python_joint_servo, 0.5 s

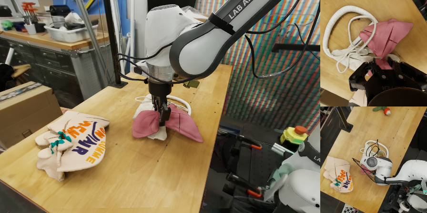R joints 17 7 1 -132 -2 140 -29, 501 161 45, 0 0 -100, -71 70 0, 43. Camera 271 540 406, 42 -70 -57, -85 -53 2
arm.servo_j([0.290, 0.120, 0.021, -2.305, -0.038, 2.449, -0.515])
arm.gripper.move(0.043)

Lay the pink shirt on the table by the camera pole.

arm.servo_j([0.288, 0.120, 0.022, -2.308, -0.038, 2.455, -0.514])
arm.gripper.move(0.000)
